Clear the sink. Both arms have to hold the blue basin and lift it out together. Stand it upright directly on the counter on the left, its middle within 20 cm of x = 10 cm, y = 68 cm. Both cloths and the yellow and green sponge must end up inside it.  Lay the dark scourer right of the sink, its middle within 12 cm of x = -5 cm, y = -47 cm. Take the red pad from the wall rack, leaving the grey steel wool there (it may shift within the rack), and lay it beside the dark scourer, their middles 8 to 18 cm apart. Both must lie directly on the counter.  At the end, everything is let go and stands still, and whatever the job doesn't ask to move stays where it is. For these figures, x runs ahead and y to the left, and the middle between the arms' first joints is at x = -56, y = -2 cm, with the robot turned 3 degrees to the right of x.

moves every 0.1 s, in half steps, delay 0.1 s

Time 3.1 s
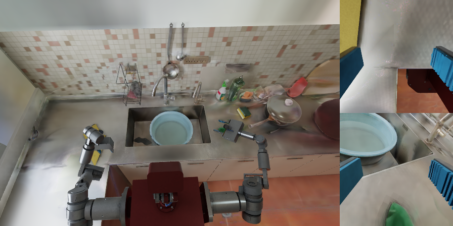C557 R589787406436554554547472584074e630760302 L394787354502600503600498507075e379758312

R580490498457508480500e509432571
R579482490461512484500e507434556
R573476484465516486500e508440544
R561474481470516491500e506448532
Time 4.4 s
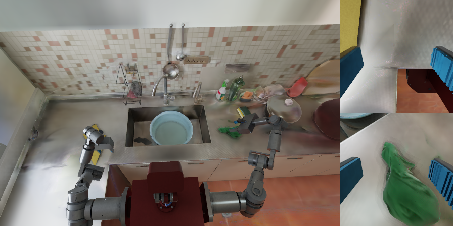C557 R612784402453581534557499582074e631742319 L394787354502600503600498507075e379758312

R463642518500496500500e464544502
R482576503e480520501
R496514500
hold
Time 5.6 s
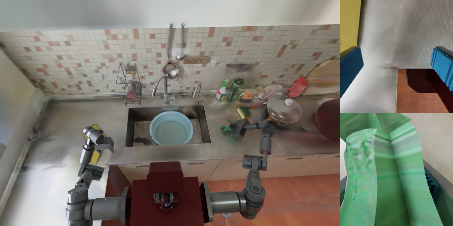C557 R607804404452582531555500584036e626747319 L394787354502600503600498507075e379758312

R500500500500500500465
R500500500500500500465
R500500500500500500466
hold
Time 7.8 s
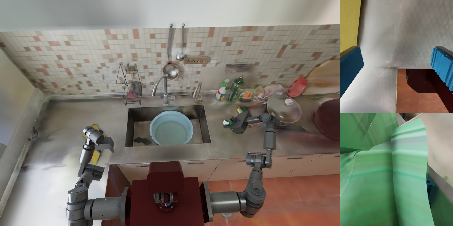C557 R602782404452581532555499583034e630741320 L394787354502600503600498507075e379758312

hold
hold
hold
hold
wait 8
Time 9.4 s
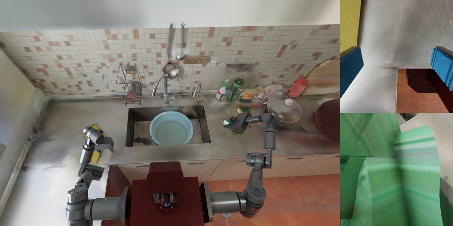C557 R602782404452581532555499583033e630741320 L394787354502600503600498507075e379758312

hold
hold
hold
hold
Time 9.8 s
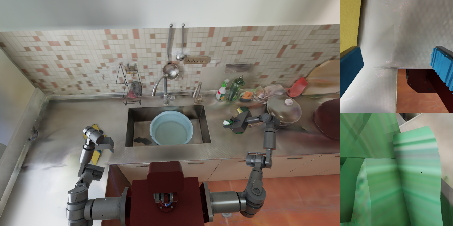C557 R602782404452581532555499583033e629741321 L394787354502600503600498507075e379758312

R483504513500502502490e490500509
R438514543500506506490e465506524
R378526574501512512490e434512543
R325532589501516518490e405516549
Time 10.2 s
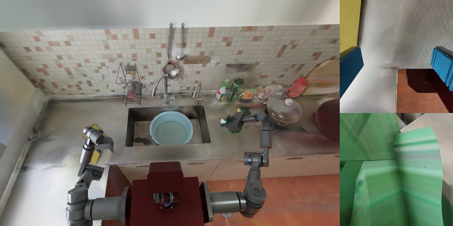C557 R589785413450579535560502580033e621742325 L394787354502600503600498507075e379758312

R287532590501516520490e383514550
R264530574501514522490e370512544
R263524550501514522490e370510530
R284516525501512518490e383508514
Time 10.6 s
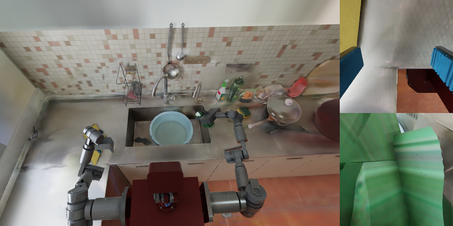C557 R541791429443570542569513571033e598744333 L394787354502600503600498507075e379758312

R333508510499508514490e408502505
R400504501500504510490e446498501
R460500496e482502499
R494500498
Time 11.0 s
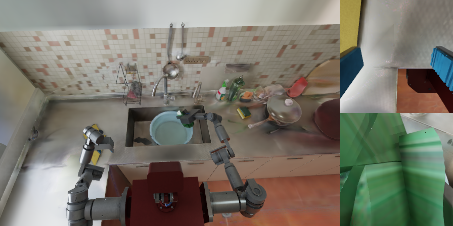C557 R517792430439566545570518569033e583745335 L394787354502600503600498507075e379758312

hold
hold
hold
R496512502e494502498
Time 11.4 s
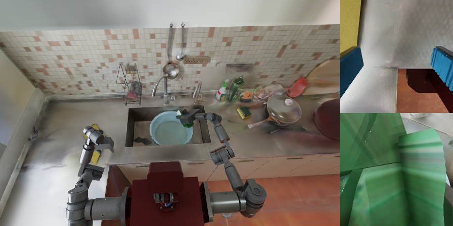C557 R517792430439566545570518569033e582745335 L394787354502600503600498507075e379758312

R484546501502502498490e480510495
R472586497504504494490e465518486
R465620484504504490490e451522482
R466642468505502486490e445522477
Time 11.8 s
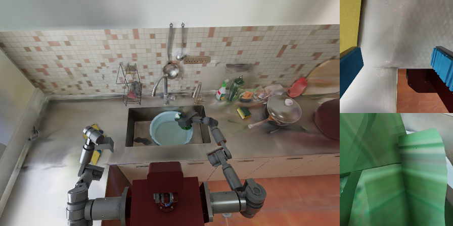C557 R513809429444567548573513567033e576748332 L394787354502600503600498507075e379758312

R469646448503500482490e443520475
R475634439501500480490e445516473
R481608439501498482490e455512478
R488564459500500490490e475508487
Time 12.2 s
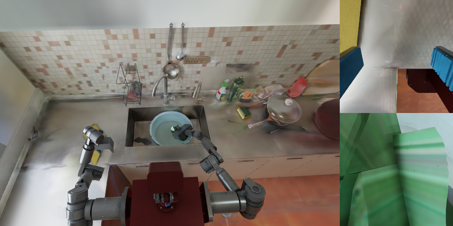C557 R506836418452573550573501568033e566752328 L394787354502600503600498507075e379758312

R495526484e492500498
R500506496
R500504496
R502506494
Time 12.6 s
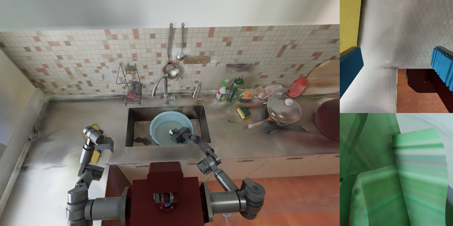C557 R506838417454573551573498568033e563752327 L394787354502600503600498507075e379758312

R500504494
R502506496
R502506496
R500504496
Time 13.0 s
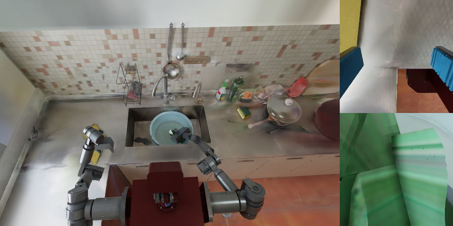C557 R505838417454572551573499568033e563752327 L394787354502600503600498507075e379758312

R502504496
R502506494
R502506494
R502504496
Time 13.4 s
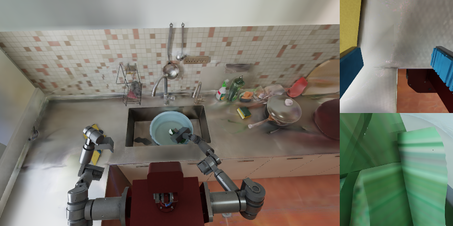C557 R505838417454572551573498568033e563752326 L394787354502600503600498507075e379758312

R502506496
R500506496
R500504496
R502504496
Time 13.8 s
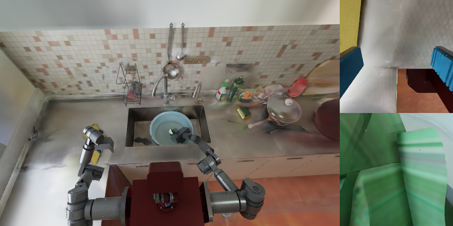C557 R505838417454573551573499568033e563752327 L394787354502600503600498507075e379758312

R502506494498500500540
R500504496498500500540
R502506496498502500529
R502504496
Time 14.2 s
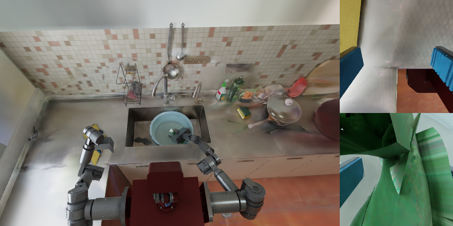C557 R507841415454574550573500568073e563752326 L394787354502600503600498507075e379758312

hold
hold
hold
hold
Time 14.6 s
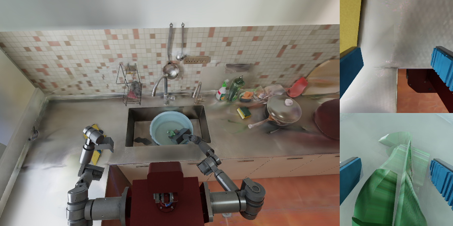C557 R506841415454574549574500568074e564753326 L394787354502600503600498507075e379758312

hold
hold
hold
hold
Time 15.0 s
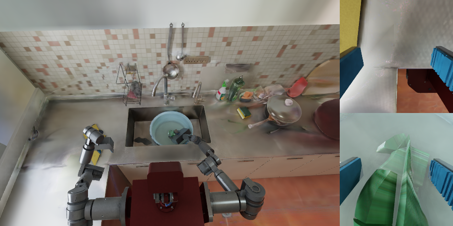C557 R506841415455574550573500568074e564753326 L394787354502600503600498507075e379758312

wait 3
R506492508e504494506
R521470529502500500500e515490513
R543440552504500500500e533490518
R565420565506500498500e549488520
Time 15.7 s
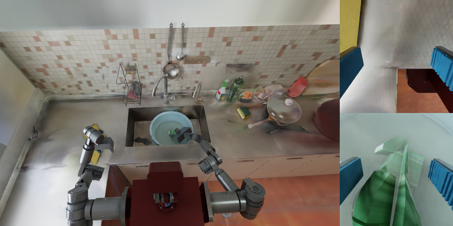C557 R511835421454573550574500568074e568752328 L394787354502600503600498507075e379758312

R583410564506500492500e559484521
R597406555503502486500e565480521
R612408544501504482500e571474522
R619422526499508478500e573476516
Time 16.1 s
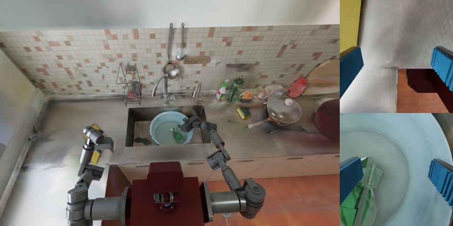C557 R531815433462576553574491567074e581748332 L394787354502600503600498507075e379758312

R622434512497510474500e570476511
R618446502497512472500e562476507
R604460493497514476500e554480503
R580472492497512482500e540484500
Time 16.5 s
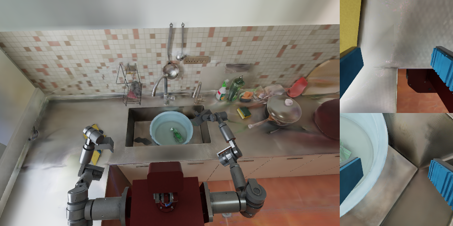C557 R555802434481582554577479560074e594743335 L394787354502600503600498507075e379758312

R546482494499506490500e522490501
R518492499e510498499
hold
hold
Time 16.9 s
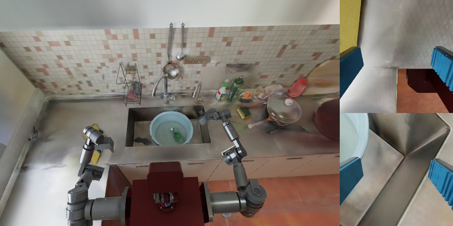C557 R561800433487584553578475558074e599742334 L394787354502600503600498507075e379758312

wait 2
R539494518506504496500e512500497
R645478557523514483500e547500488
R766452587538524468500e581500476
R841424577544526456500e600496465
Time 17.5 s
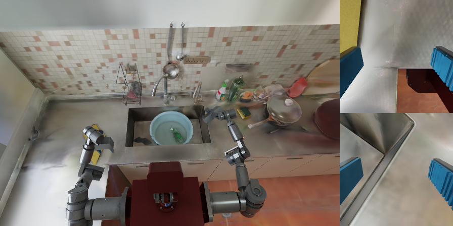C557 R591794444502574567578457545074e606742332 L394787354502600503600498507075e379758312

R707452532525516473500e561498475
R702444508522516469500e558496471
R746418500526516459500e568494463
R703436484518514467500e556494467
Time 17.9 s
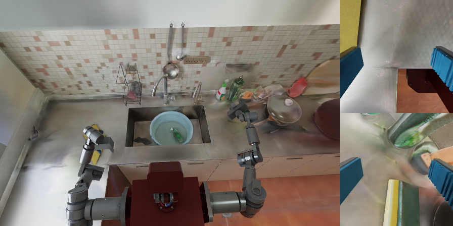C557 R647780449531554578567429522074e620741327 L394787354502600503600498507075e379758312

R573476490507506488500e521498487
R512496499
hold
hold
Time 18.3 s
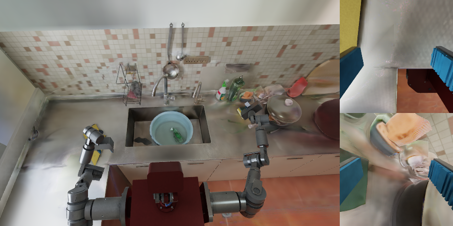C557 R656776448536550579563425519074e625740324 L394787354502600503600498507075e379758312

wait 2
R502516502e494502504
R506550504500506500500e477508511
R506574504500508500500e465510518
R502562502498506498500e471508515
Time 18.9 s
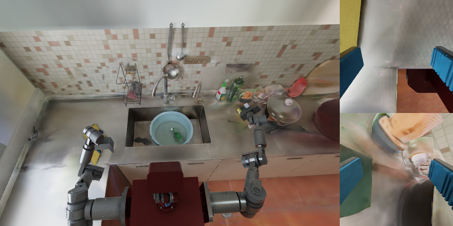C557 R657785448538550578564425516074e623741325 L394787354502600503600498507075e379758312

R500524500e486502507
R498506500
hold
hold
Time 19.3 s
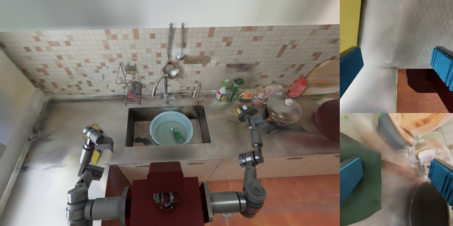C557 R657789449539550577564425516074e620742326 L394787354502600503600498507075e379758312

hold
R488500495
R478500491
R479500487
R477502487
R479502489e519494489
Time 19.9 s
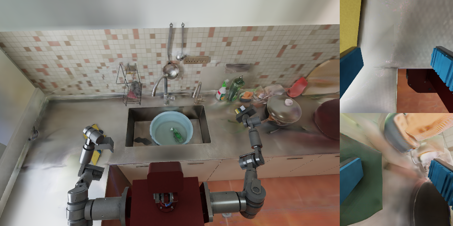C557 R651788447539549578564425516074e622744324 L394787354502600503600498507075e379758312

R481500489e520488491
R477500489
R477500489
R477502487
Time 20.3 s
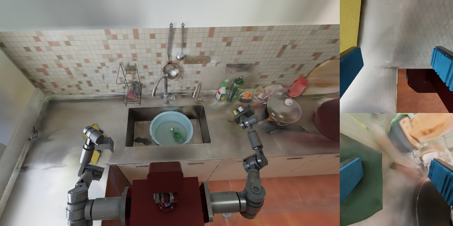C557 R647788444539550577564425516074e625743322 L394787354502600503600498507075e379758312

R479502489e514490495
R478500491e514486497
R479500489
R477500487
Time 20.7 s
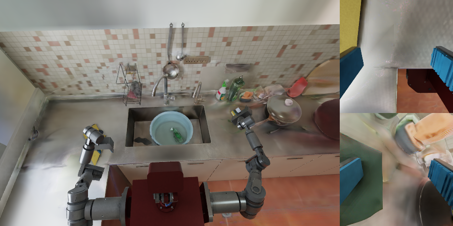C557 R642788442540550577564425516074e626743321 L394787354502600503600498507075e379758312

R475502487
R479502489
R490488496e512480501
R500476500e516472503
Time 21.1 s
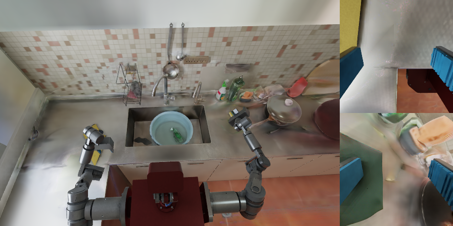C557 R636788440539550577564425516074e627743321 L394787354502600503600498507075e379758312

R500472500
R500480500
R498480498
R498476494
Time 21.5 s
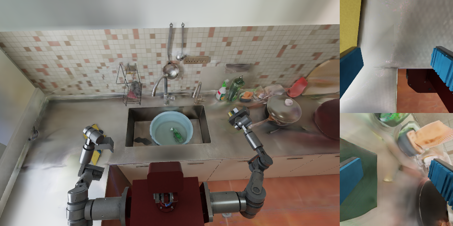C557 R636784439539550577564425516074e629739321 L394787354502600503600498507075e379758312

R498474494
R498472494
R498472494
R498474496
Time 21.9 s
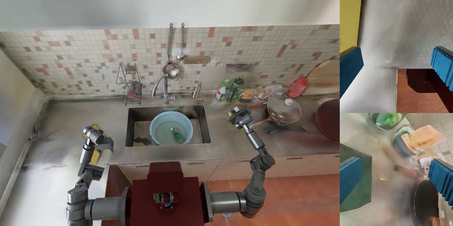C557 R636778438539550577564425516074e630738321 L394787354502600503600498507075e379758312

R498486498
hold
hold
hold
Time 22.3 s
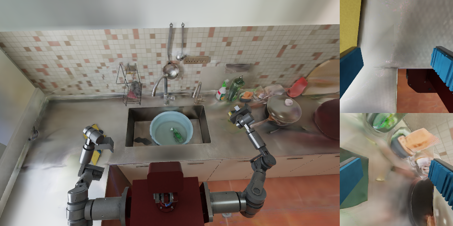C557 R636776438539550577564425516074e631737320 L394787354502600503600498507075e379758312

hold
R504498498500500502500e502502498
R514496497498504510500e502502498
R524492493495510518500e500504500
R529496487493512526500e498508500
R527504481490512536500e498510498
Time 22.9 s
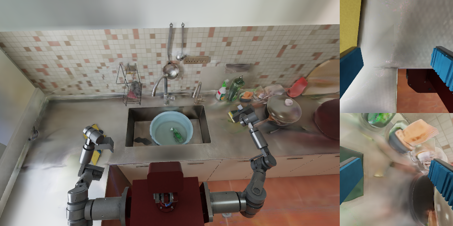C557 R641774436537557573573434514074e631738320 L394787354502600503600498507075e379758312

R513514477490510542500e498510500
R497518476490506546500e496512500
R485520477490500548500e494512502
R473516483492496546500e494512502
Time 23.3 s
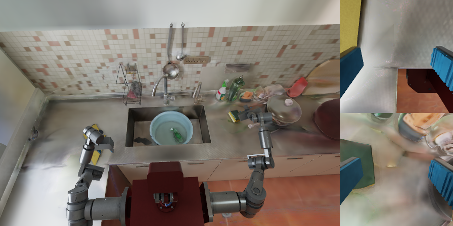C557 R642777431519572566591462515074e631740320 L394787354502600503600498507075e379758312

R467514486494494538500e494510502
R468510490498494532500e496510500
R480504495499498518500e498508498
R492500498500500508500e498502500
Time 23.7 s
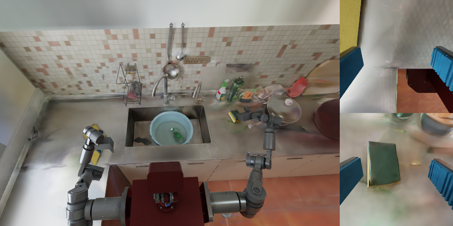C557 R637780428500577564597484520074e630742320 L394787354502600503600498507075e379758312

hold
hold
hold
hold
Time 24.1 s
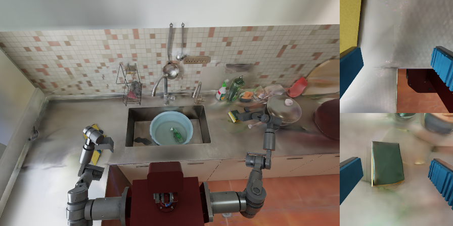C557 R636780428498576564597485520074e628743321 L394787354502600503600498507075e379758312

R495526512e490506503
R486582533500506500500e469518514
R476624541500508500500e453526520
R479604527e461520514
R492546508e484508505
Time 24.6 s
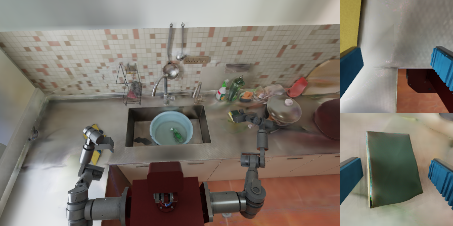C557 R632801434500577564598486517074e623746323 L394787354502600503600498507075e379758312

R498508500
hold
hold
hold
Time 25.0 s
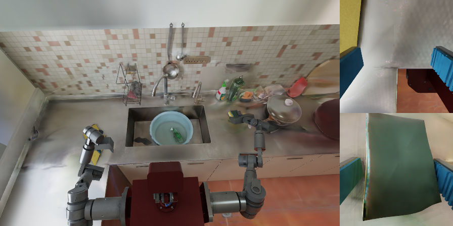C557 R632802435500577564598486517074e621747323 L394787354502600503600498507075e379758312

R500500500500502500467
R500500500500502500467
R500500500500500500483
R500500500500500500485
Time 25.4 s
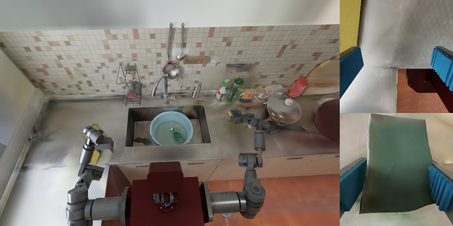C557 R632801435500576565598486516057e621746323 L394787354502600503600498507075e379758312

R498500500500500500485
R500500500500500500485
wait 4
R500484502e504496500
R496444504502502500490e516484499
R486410499e528474495
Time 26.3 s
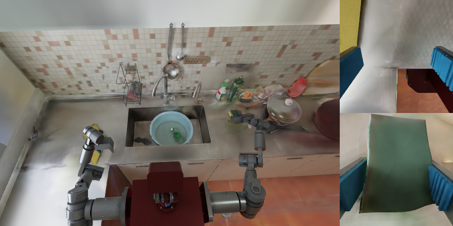C557 R631797435501576565598486515056e623745323 L394787354502600503600498507075e379758312

R475404489e532470492
R471426479e531474490
R479460481498498498490e518484493
R492486492e506492498
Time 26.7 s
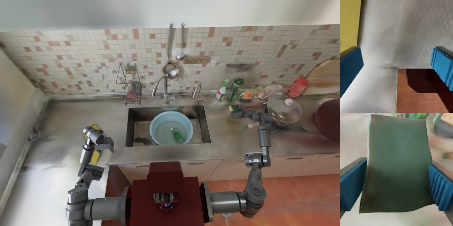C557 R626780433501576565598485516056e628740322 L394787354502600503600498507075e379758312

hold
hold
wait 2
R465508510500496504490e490502507
R372526532501486510490e457510526
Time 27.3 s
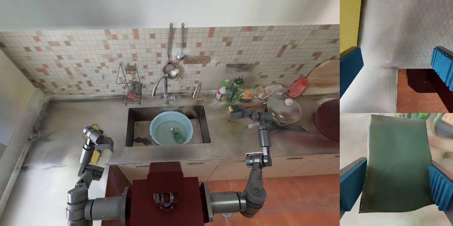C557 R624781433500577564598486517056e625740324 L394787354502600503600498507075e379758312

R267544546505474518490e420520542
R202548537505468524490e396522545
R189542515505470526490e386518540
R228528492505474522490e397516527
